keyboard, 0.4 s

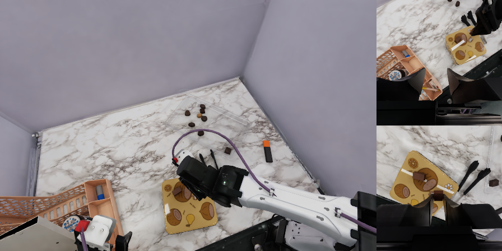R 26 647 145, -35 88 32, 67 0 74, 25. L -194 548 4, 20 57 80, 97 0 -24, 64. Camera 756, 0 85 52, 100 1 0

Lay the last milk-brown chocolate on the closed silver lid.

R> f13 s1 x25 L> z2
